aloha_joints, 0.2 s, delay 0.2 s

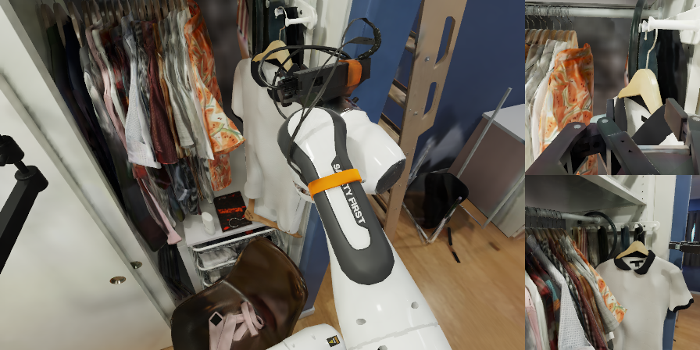R joints 31 -48 -15 -130 61 169 106, 492 50 792, 87 48 5, 48 -87 4, 52. Camera -144 52 1111, 69 7 -72, 11 -99 0
[0.537, -0.842, -0.266, -2.276, 1.064, 2.952, 1.853, 0.59]

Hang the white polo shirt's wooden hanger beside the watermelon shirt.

[0.658, -0.699, -0.395, -2.159, 1.096, 2.936, 1.768, 0.59]
